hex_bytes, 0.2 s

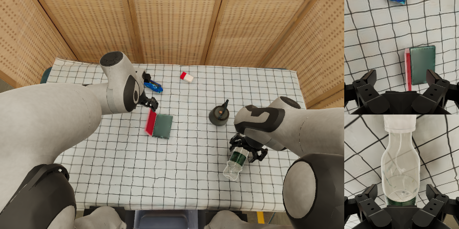R 316 833 146, -22 91 -36, 84 -1 -54, 85. L -113 756 338, 17 99 -4, 96 -17 -23, 85. Camera 874, 1 93 38, 100 -1 0

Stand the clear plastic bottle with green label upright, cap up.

7FD7FC800800800800002800800800800800800000
